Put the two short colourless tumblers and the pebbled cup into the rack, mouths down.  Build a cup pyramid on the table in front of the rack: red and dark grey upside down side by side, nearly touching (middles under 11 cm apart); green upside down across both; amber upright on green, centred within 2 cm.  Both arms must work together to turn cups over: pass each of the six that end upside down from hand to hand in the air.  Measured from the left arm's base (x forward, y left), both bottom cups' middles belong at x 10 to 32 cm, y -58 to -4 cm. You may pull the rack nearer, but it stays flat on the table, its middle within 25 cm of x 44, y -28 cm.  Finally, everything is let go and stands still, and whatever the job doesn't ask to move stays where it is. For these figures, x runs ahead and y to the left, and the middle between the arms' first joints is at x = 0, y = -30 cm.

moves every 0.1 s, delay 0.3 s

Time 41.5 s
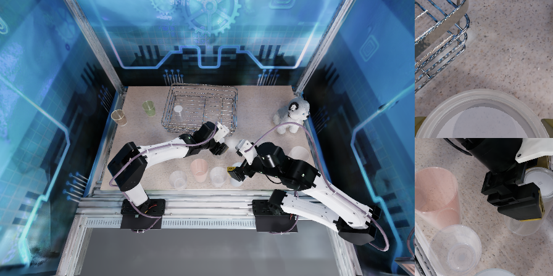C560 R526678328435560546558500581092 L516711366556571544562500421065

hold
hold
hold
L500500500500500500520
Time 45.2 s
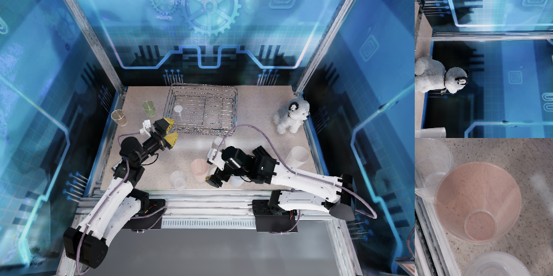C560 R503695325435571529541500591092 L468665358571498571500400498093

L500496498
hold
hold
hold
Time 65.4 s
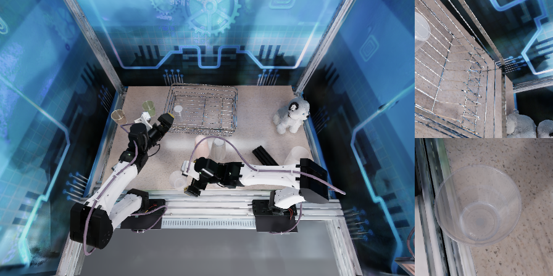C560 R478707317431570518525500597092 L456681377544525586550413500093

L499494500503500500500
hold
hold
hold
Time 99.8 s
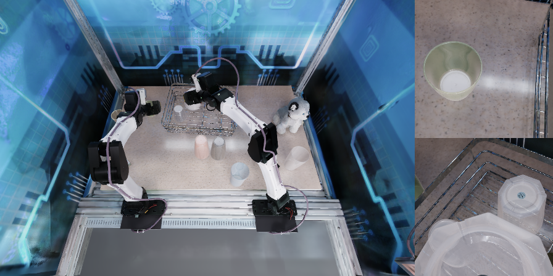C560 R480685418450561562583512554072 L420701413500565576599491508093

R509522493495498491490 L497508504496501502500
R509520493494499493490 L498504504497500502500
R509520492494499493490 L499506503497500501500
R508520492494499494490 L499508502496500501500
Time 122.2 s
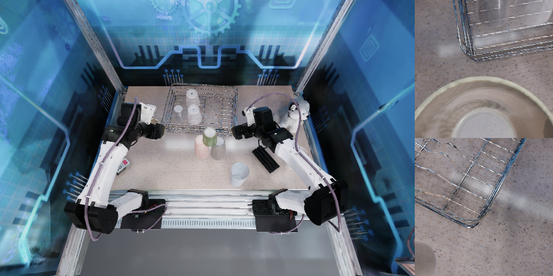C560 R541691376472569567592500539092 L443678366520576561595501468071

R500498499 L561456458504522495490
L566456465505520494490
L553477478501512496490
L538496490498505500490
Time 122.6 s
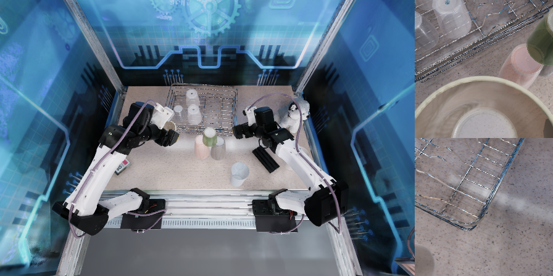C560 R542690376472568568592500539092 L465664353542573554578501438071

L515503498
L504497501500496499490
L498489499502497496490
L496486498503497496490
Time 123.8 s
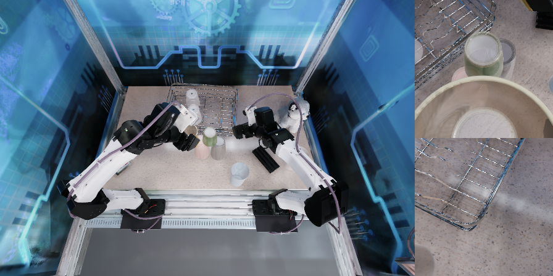C560 R542690376472568568592500539092 L484658346551572547567500426071

L501503501
L501503501
L501503501
L501503501
L501503501
L501503501
L501503501
L516493514504500495490
L531482528510500489490
L542491540509500490490
L547502546507500492490
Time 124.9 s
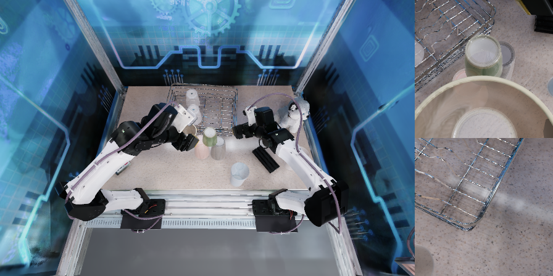C560 R542690376472568568592500538092 L484657346552571548567500426071

L545519546503500497490
L543528544501500499490
L533531536499500501490
L525532528498500503490
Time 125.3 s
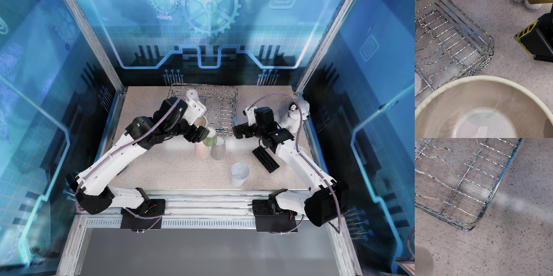C560 R542690376472568568592500538092 L495657356557564552567500426071

L514519516
L507509509
L502501505
L501501504
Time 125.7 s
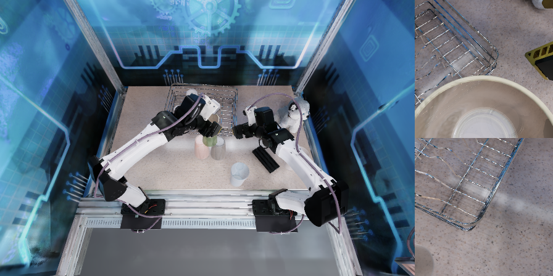C560 R542690376472568568592500538092 L506668367554567550568500426071

L496508499498501503490
L492515495495501506490
L492515495495501506490
L492515495495501505490
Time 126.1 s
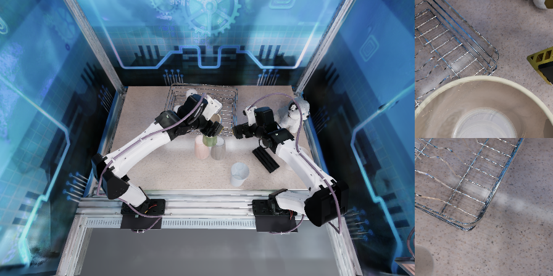C560 R542690376472568568592500538092 L507669368555567550568500426071

L493512496496501505490
L494512497496501504490
L495511496496501504490
L495511496496501504490
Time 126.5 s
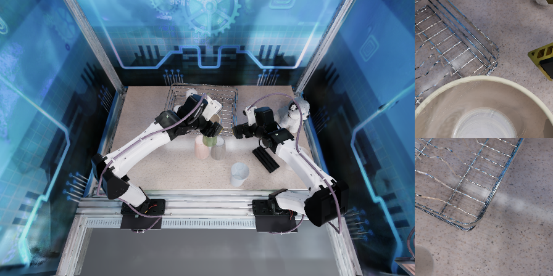C560 R542690376472568568592500538092 L506670367554568550568500426071

L496510497497501503490
L497508498498500502490
L499505499
L500502499
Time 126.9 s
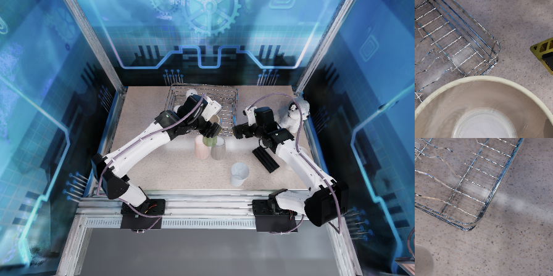C560 R542690376472568568592500538092 L505671367553570548567500426071

hold
hold
L500500500500500500523
L500500500500500500523
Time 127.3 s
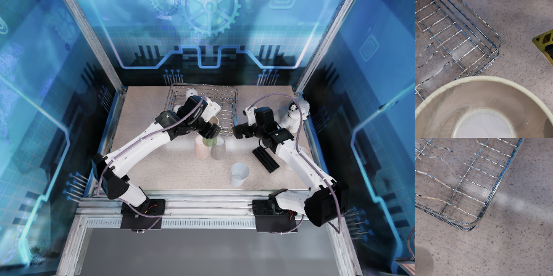C560 R542690376472568568592500538092 L504673367552572547567500426071

L500500500500500500516
hold
L491499491496500504500
L481499482493500507500
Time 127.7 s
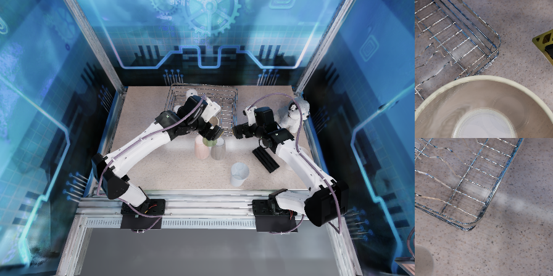C560 R542690376472568568592500538092 L504673367552572547567500426093

L473483475495500505500
L470464472
L466451468503500497500
L464444466506500494500
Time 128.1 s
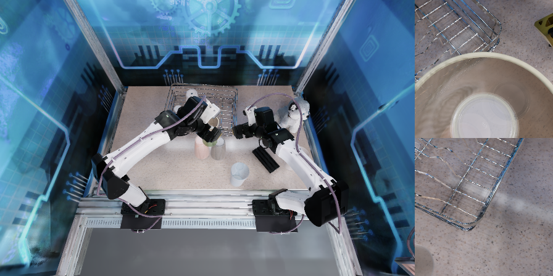C560 R542690376472568568592500538092 L502675364548576544567500426093

L467453469506500493500
L474464475505500494500
L484478485503500496500
L492487492
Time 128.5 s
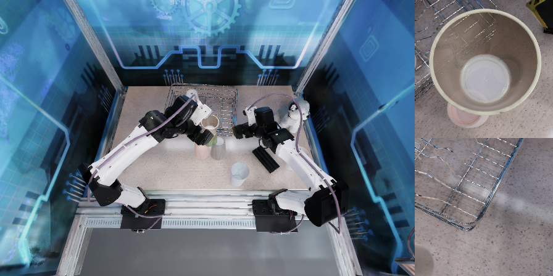C560 R542690376472568568592500538092 L493665356548576544567500426093

L496490496
L497490497
L497490497
L497489497
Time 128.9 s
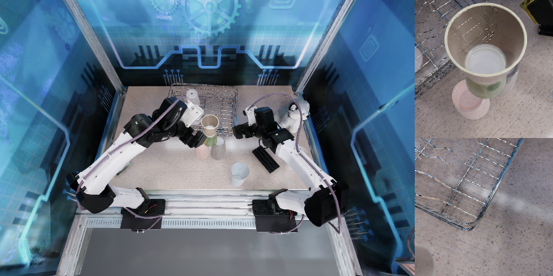C560 R542690376472568568592500538092 L489660352550573546567500426093

L497489497502500498500
L498489498502500498500
L498491499
L499495499
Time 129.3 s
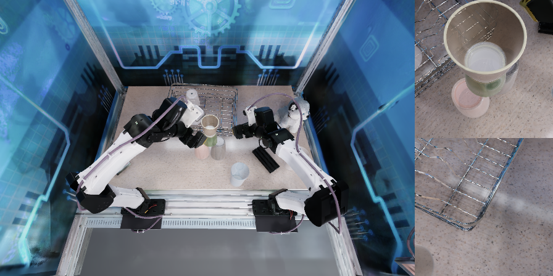C560 R542690376472568568592500538092 L488660351550574546567500426093

hold
hold
hold
hold
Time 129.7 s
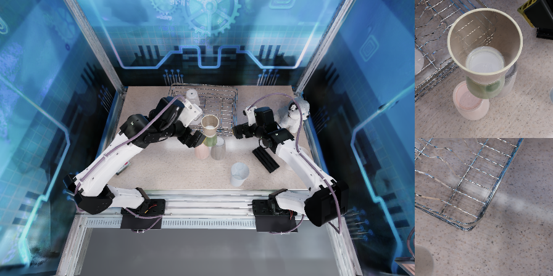C560 R542690376472568568592500538092 L488657351551572547567500426093

hold
hold
hold
hold
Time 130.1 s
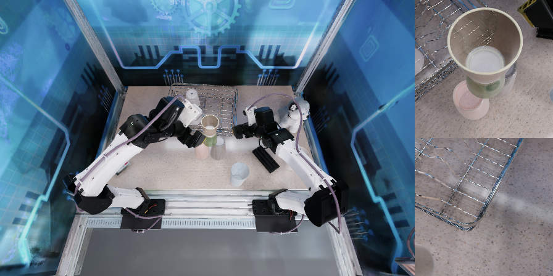C560 R542690376472568568592500538092 L488657351551572547567500426093

hold
hold
hold
hold
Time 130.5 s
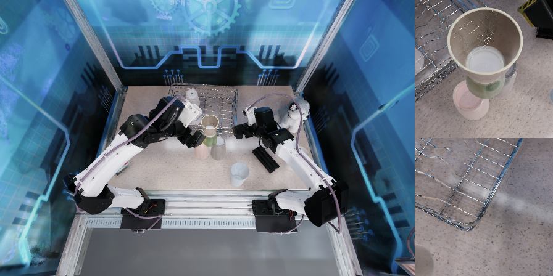C560 R542690376472568568592500538092 L488657351551572547567500426093

hold
hold
hold
hold
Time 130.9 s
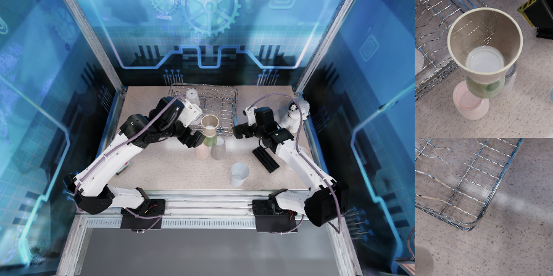C560 R542690376472568568592500538092 L488657351551572547567500426093

done
